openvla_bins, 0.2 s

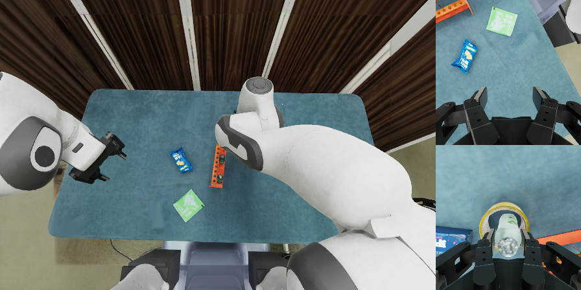R 103 -35 809, -1 37 93, -33 88 -35, 34. L -299 61 560, 10 44 89, -53 79 -33, 62. Camera 848, 0 -34 -94

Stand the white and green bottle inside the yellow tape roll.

128 128 128 128 128 128 0 118 134 125 132 123 131 187
